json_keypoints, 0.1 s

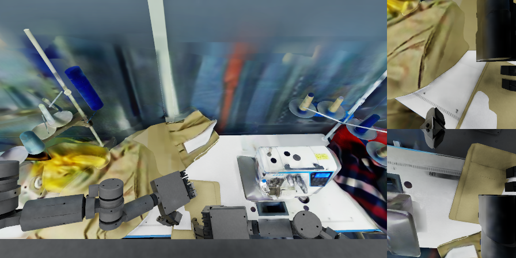R 208 -132 43, 43 -30 -85, -65 -76 -7, 142, tips -102 -5 162, -197 -158 134, -176 -184 135, -51 -80 43, -35 -101 41. L 292 108 62, 5 54 -84, 96 -27 -12, 139, tips -106 18 159, -183 167 132, -161 190 133, -47 83 41, -29 104 41. Base. Camera 33 1 852, 65 0 -76, 0 -100 0
{"right": {"points": [155.7, -96.1, 144.7, 260.5, -70.4, 48.2, 154.9, -192.8, 36.9], "thumb": [-102.2, -5.3, 162.3], "index": [-196.6, -158.3, 133.9], "middle": [-176.0, -183.7, 134.9], "ring": [-50.8, -79.7, 43.3], "little": [-35.0, -101.4, 41.1]}, "left": {"points": [286.5, 43.1, 162.5, 368.1, 86.4, 52.0, 215.9, 129.3, 71.2], "thumb": [-106.1, 17.6, 158.7], "index": [-183.1, 167.1, 131.8], "middle": [-160.6, 190.5, 133.3], "ring": [-46.5, 83.4, 40.7], "little": [-28.6, 103.5, 40.5]}, "base": [0.0, 0.0, 0.000]}

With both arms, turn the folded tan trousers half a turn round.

{"right": {"points": [158.1, -93.0, 134.2, 262.2, -67.1, 37.9, 158.2, -187.8, 25.5], "thumb": [-102.0, -4.7, 162.4], "index": [-194.3, -155.8, 131.6], "middle": [-176.8, -184.4, 134.2], "ring": [-50.9, -79.8, 43.1], "little": [-35.0, -101.4, 41.3]}, "left": {"points": [287.3, 42.4, 148.9, 368.4, 85.6, 38.5, 217.4, 128.1, 57.2], "thumb": [-105.5, 17.3, 158.8], "index": [-182.7, 166.7, 132.1], "middle": [-159.9, 189.7, 133.8], "ring": [-46.6, 83.5, 40.3], "little": [-28.6, 103.5, 40.1]}, "base": [0.0, 0.0, 0.001]}
